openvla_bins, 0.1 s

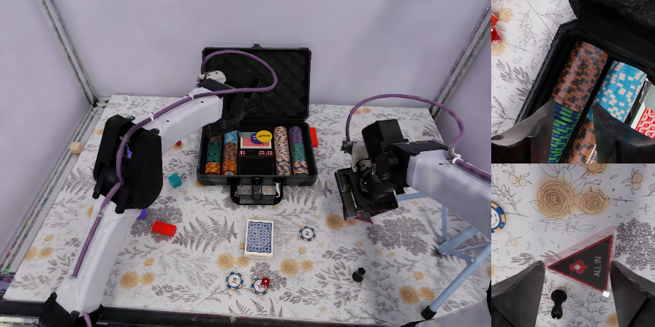R 255 110 727, -7 34 94, 98 -15 13, 57. L -83 -96 895, -33 -7 94, 90 -31 30, 34. Camera 712, 0 -65 -76

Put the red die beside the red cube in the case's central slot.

128 128 128 128 128 128 133 117 127 130 128 122 121 104
